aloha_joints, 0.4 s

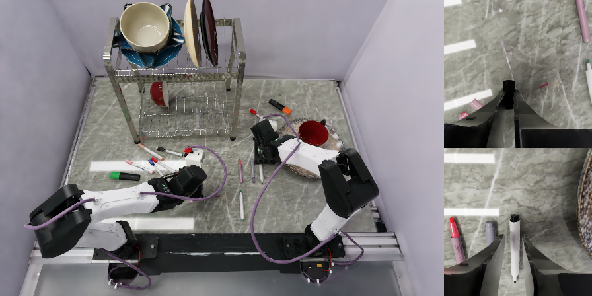R joints 28 96 53 -21 14 26, 317 -158 34, 51 1 -86, 1 -100 0, 24. L joints -58 74 32 -7 -21 -39, 198 71 58, 63 -32 -70, -25 -95 21, 11. Camera -172 20 956, 50 -3 -87, -1 -100 2
[-1.008, 1.290, 0.558, -0.131, -0.370, -0.680, 0.13, 0.489, 1.671, 0.925, -0.373, 0.242, 0.447, 0.28]

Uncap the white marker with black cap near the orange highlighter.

[-0.889, 1.347, 0.472, -0.032, -0.429, -0.468, 0.00, 0.470, 1.662, 0.970, -0.439, 0.207, 0.402, 0.28]
